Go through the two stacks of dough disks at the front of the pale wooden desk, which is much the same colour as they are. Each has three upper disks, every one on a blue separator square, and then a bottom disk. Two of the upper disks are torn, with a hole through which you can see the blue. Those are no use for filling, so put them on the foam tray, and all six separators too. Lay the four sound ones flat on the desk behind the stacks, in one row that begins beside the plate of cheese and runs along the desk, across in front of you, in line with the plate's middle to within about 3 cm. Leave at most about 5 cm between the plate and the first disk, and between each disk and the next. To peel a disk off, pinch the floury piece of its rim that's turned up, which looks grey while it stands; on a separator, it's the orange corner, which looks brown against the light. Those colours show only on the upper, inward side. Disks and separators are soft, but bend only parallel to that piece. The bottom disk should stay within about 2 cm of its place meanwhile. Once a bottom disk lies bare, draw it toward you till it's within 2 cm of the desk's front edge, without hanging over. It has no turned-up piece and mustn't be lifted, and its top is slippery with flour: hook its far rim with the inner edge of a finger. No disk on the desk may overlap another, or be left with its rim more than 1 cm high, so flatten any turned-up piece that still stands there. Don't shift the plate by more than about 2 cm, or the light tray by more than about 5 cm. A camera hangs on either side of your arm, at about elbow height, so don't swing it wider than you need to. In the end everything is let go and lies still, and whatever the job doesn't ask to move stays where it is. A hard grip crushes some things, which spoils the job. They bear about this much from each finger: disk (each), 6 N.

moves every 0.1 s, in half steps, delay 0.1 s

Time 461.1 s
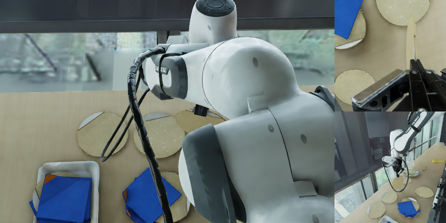C557 R519765419499600500525500597003e529633320

R506512528
R504514524
R501518521
R501518521
R501516521
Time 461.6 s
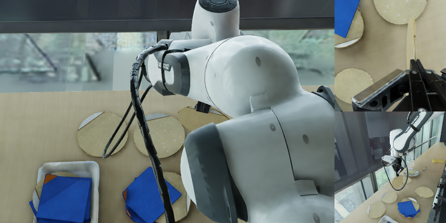C557 R520764420499600500525500597003e530634321

R500510516
R500504510
R499498504
R500494500
R500494497
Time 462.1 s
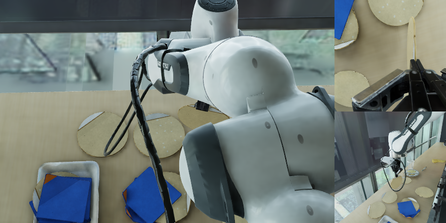C557 R520767423500600500525500597003e530637323

R501496496
R501496496
R501496496
R501496496
R501496496
R501496496
R501496496
R501496496
R501496496
R501498496
R501498496
R501500496
R501500496
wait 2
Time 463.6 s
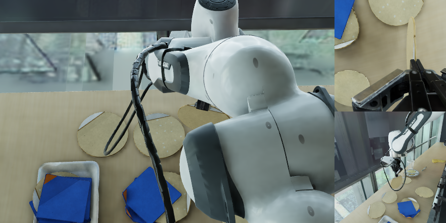C557 R520766422500600500525500597003e530636322

hold
R504500508
R507502513
R509502520
R511502524
R510502529
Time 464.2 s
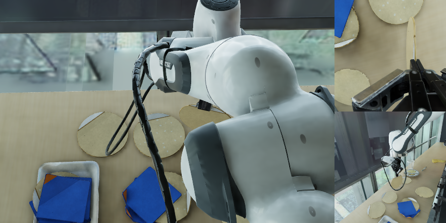C557 R521766422500600500525500597003e530636322

R509506530
R506508531
R503512528
R500516523
R498518522
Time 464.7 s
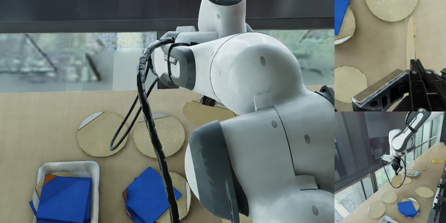C557 R523764424499600500526500597003e531637323

R497518520
R497516520
R498514519
R498508516
R498502512
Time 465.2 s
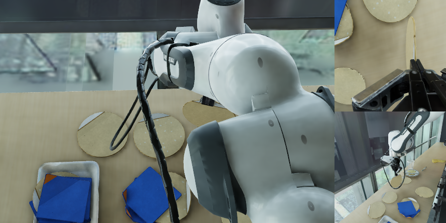C557 R523766426500600500525500597003e531639324

R499498507
R500494503
R501496498
R501496496
R499498494
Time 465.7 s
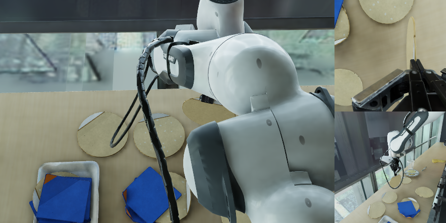C557 R523767427500600500525500597003e531640325

R499498494
R499498494
R499498494
R499498494
R499498494
R499498494
R499498494
R499498494
R500498497
R500496497
R498496499
R498496499
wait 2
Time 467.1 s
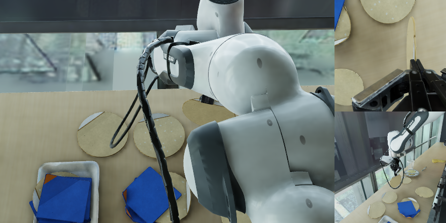C557 R523766427500600500525500597003e531640325

R505500507
R509502515
R512502520
R514504524
R516504528
R516506531
R515508532
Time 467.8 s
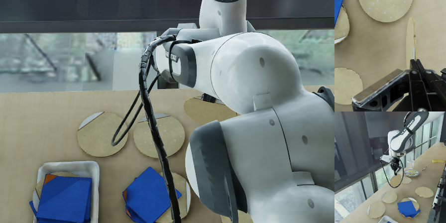C557 R524765428499600500526500597003e532640325

R512512527
R509516525
R505518522
R504518521
R505516519
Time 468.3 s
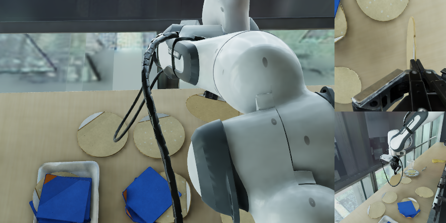C557 R525765429499600500527500596003e532640325

R505514519
R505512519
R502506520
R500500516
R498496509
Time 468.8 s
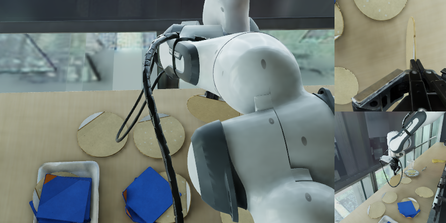C557 R526767431500600500526501597003e532643327

R499494502
R500496497
R501498496
R501498496
R501498496
R501498496
R501498496
R501498496
R501498496
R501498496
R501498496
R501498496
R501498496
R501498496
R500498497
R500496497
R505496507
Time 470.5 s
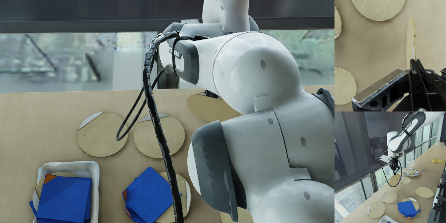C557 R526767432500600500525500597003e532644327

R508498512
R512500517
R514502521
R513502526
R510504529
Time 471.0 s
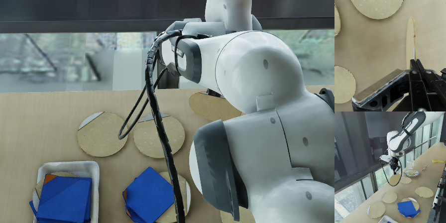C557 R527766432500600500526500597003e533644327

R509508530
R504512527
R503514525
R500516523
R498516522
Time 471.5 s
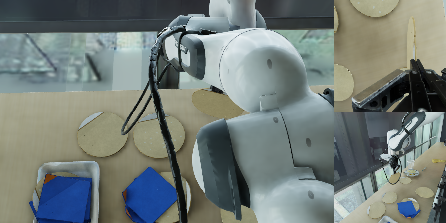C557 R529765433499600500526500597003e534644327

R499516520
R499516520
R499514520
R501508518
R499500514
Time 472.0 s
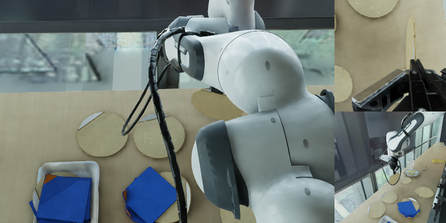C557 R529767435500600499526501597003e534647328

R499496507
R500494503
R500494497
R501496496
R501498496
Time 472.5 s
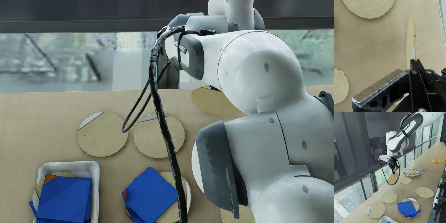C557 R529767437500600500525500597003e534648329

R501498496
R501498496
R501498496
R499498494
R499498494
R499498494
R499498494
R499498494
R499498494
R500498497
R500496497
R498496499
hold
R504500508
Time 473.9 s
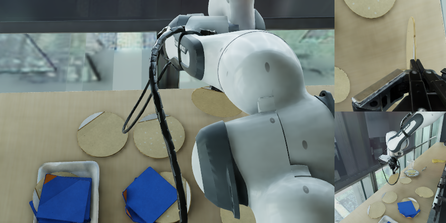C557 R529767436500600500526500597003e534648329

R507502513
R511504519
R513504523
R513504528
R514506531
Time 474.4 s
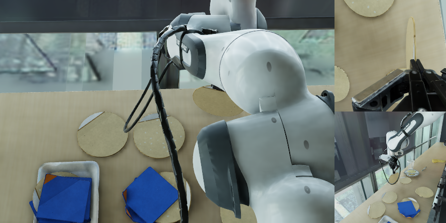C557 R530767436500600500525500597003e534648329

R512510533
R508514529
R504518527
R503518522
R501518521
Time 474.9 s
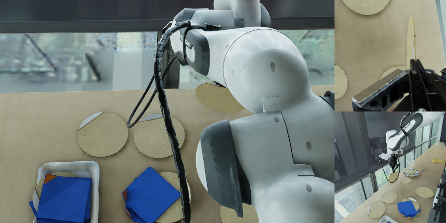C557 R531765438499600500526500597003e535649330

R502516520
R502516520
R501512521
R500504523
R498496519
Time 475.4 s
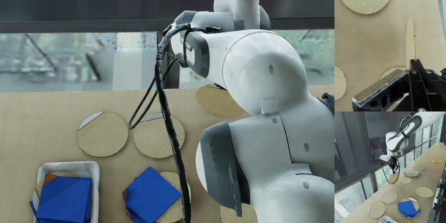C557 R532769439500600499526501597003e535651331

R497490513
R498490506
R497492500
R500496497
R499500494
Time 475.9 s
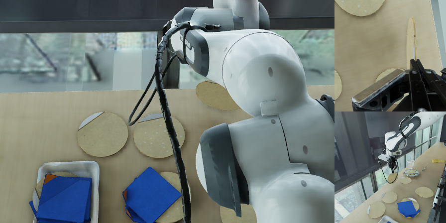C557 R532768441500600500525500597003e535653331

R499500494
R499500494
R499500494
R499500494
R499500494
R499500494
R501498496
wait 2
R498496499
R498496499
R503496505
R507498513
R511500519
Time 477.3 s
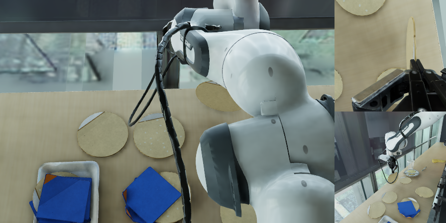C557 R532768441500600500525500597003e535653331

R513500523
R513502526
R510506529
R508510529
R506514525
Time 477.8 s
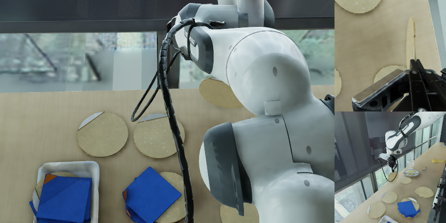C557 R534766442500600500526500596003e536653331

R503516522
R501516518
R499514517
R500514516
R500512516
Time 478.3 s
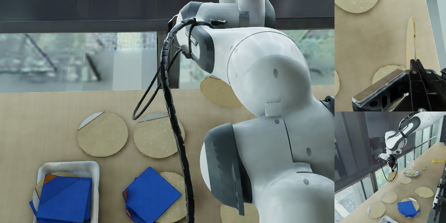C557 R534767443500600500527500596003e537655332

R501510518
R499502520
R499494517
R497490513
R498490506
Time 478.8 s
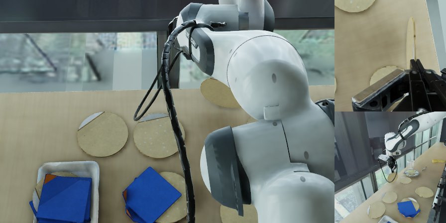C557 R535769445500600499526501597003e537659333

R497494500
hold
R499500494
R499502494
R499502494
R501500496
R501500496
R501500496
R501500496
hold
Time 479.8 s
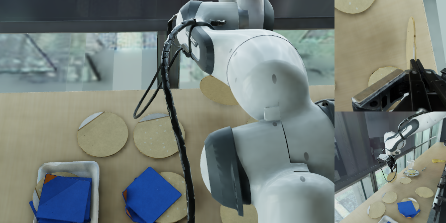C557 R534768446500600500525500597003e537659333

hold
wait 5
R498502493
R497506488
R496510486
R496512486
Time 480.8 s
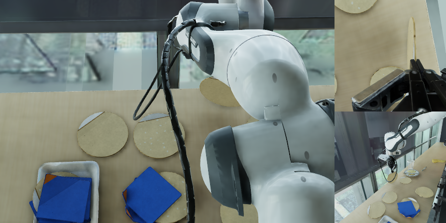C557 R534769444499600499526501597003e537658333

R496512486
R496512486
R496508489
R498504493
hold
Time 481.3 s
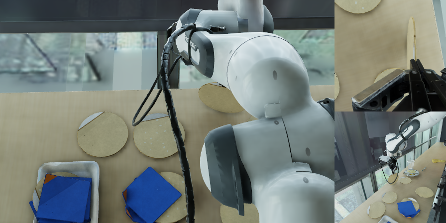C557 R534771442499600499526502597003e537657333

hold
hold
R499498504
hold
hold
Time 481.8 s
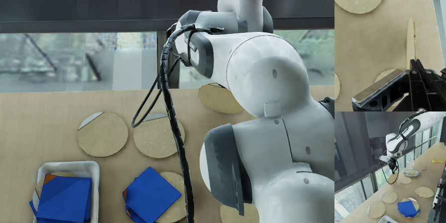C557 R533771441499600499526501597003e537656332

hold
R504500501
R504500501
hold
hold
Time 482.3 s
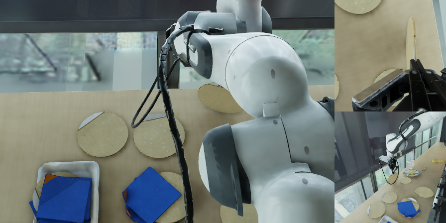C557 R533771441499600500525500597003e536656332

hold
hold
R498506493
R496510489
R497512485
R495512483
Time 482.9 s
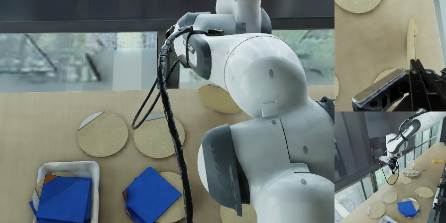C557 R533772441500600500525500597003e536655332

R495512481
R495512481
R496508486
R497502490
R497500495
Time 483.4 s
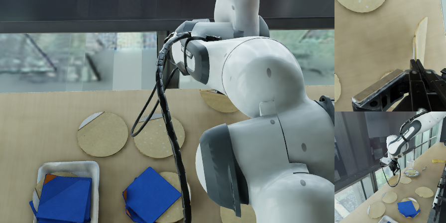C557 R533774438500600500525500597003e535654332

R497498498
R497498498
hold
hold
hold
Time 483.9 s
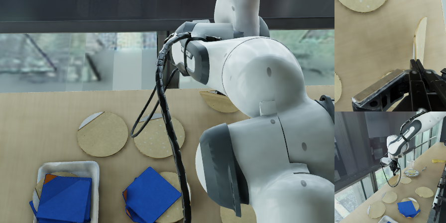C557 R533774438500600500525500597003e535653331

hold
R497504495
R495508491
R496512486
R494512485
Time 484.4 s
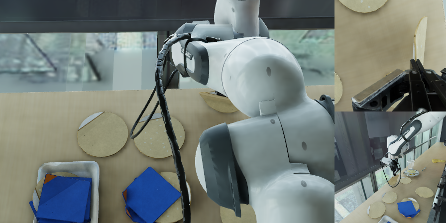C557 R533775437500600500525500597003e535653331

R492512484
R494512482
R496508486
R496504492
R498500496
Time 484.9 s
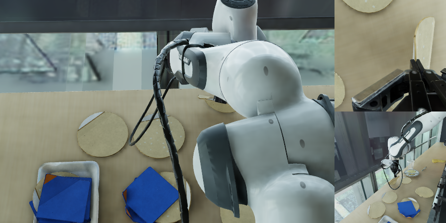C557 R532777434500600500525500597003e534652331

hold
hold
hold
hold
R497504495
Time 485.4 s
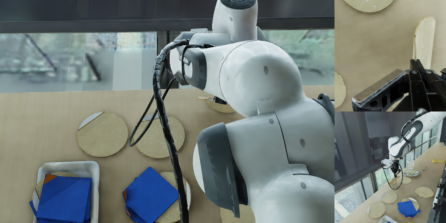C557 R532777434500600500525500597003e534651331

R495508491
R493512487
R492514484
R492512484
R492512484
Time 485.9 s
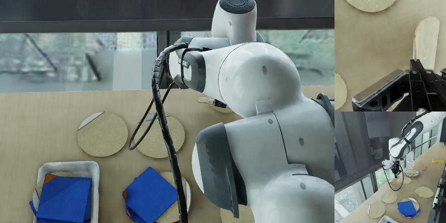C557 R531779432500600500525500597003e534651330

R493508487
R495504491
R495500496
R496498499
R496498499
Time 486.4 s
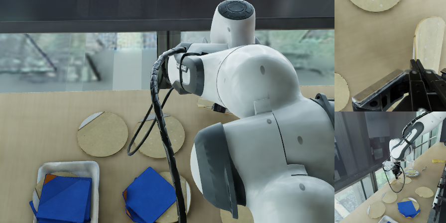C557 R531780430500600500525500597003e533650330

R496498499
hold
hold
hold
hold
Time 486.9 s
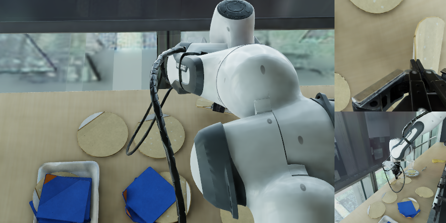C557 R530780430500600500525500597003e533650330

R501506496
R499510492
R497512488
R497514485
R497512485
R497510485
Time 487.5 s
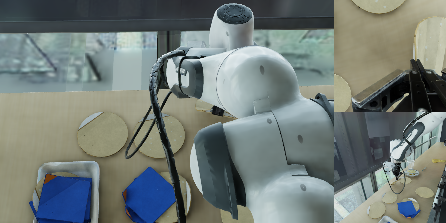C557 R530782428500600500525500597003e533650330

R497506488
R499502492
R499500494
hold
hold
